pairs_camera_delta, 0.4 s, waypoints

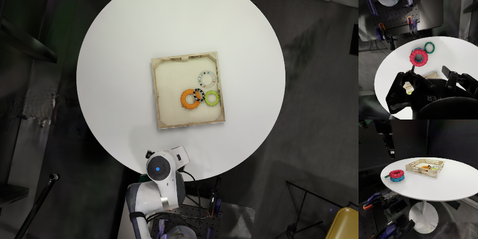R -51 158 1328, 1 6 100, -93 -37 3, 87. Camera 1479, 0 -6 -100

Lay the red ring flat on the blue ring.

position x=+0 y=-1 z=+3 rotation rx=-1.1 ry=-0.8 rz=-0.7 grip=+1
